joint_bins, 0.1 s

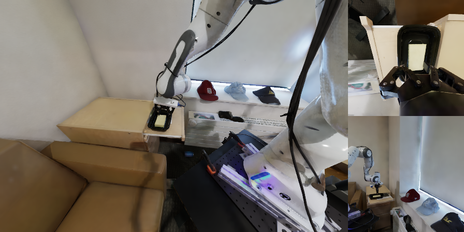R joints 4 36 9 -123 2 164 47, 566 143 36, 8 11 -99, 63 76 14, 56. Camera 72 400 480, 63 -45 -63, -54 -84 5

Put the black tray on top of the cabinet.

110 130 141 121 128 137 120 133
